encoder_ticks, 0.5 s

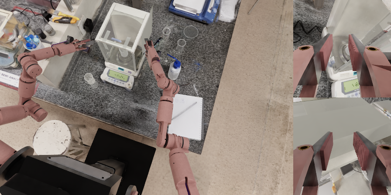R joints -40 105 113 -43 26 32 49, 734 -19 234, 75 50 -42, -44 -9 -89, 30. L joints -115 -95 92 -117 -15 78 -23, 617 268 277, 74 -45 -50, -26 -87 41, 23. Camera 169 -216 1220, 26 9 -96, 32 -95 0
1591,3246,3337,1561,2345,2412,2610,30,745,972,3098,721,1879,2939,1781,23

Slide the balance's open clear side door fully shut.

1600,3247,3336,1578,2341,2401,2609,30,747,970,3099,726,1878,2936,1782,24
